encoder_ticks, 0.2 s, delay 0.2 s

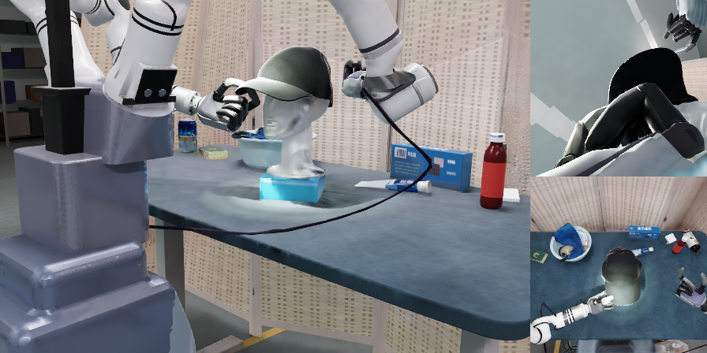R joints 16 -67 22 -65 -133 80 -140, 408 -329 351, 68 7 73, 52 66 -55, 63, tips -10 84 134, -19 137 152, -24 77 90, -37 79 78, -57 77 76. L joints -64 -79 7 -98 -92 -55 47, 340 -23 272, 18 -63 75, 53 -58 -62, 0, tips 2 100 106, 21 106 139, 24 78 82, 34 88 69, 51 86 60. Camera -539 -940 333, 70 68 -21, 70 -71 0
2228,1289,2304,1312,535,2959,458,63,-10,84,134,-19,137,152,-24,77,90,-37,79,78,-57,77,76,1317,1151,2124,930,1002,1422,2588,0,2,100,106,21,106,139,24,78,82,34,88,69,51,86,60

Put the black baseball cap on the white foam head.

2228,1289,2304,1312,535,2959,458,70,-10,85,134,-19,137,152,-24,77,90,-37,79,78,-57,77,76,1329,1132,2128,937,1003,1416,2602,0,2,100,106,21,106,139,24,78,82,34,88,69,51,86,60
